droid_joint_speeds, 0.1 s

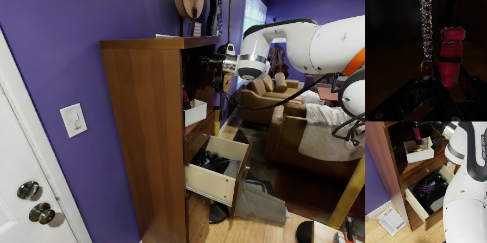R joints -10 20 -26 -85 118 119 -108, 779 -262 294, 92 36 15, -37 93 6, 28. Camera 321 423 385, 52 -73 -44, -83 -56 -3

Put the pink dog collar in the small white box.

[0.15, -0.48, 0.02, -0.57, -0.41, 0.17, 0.40, 1.00]
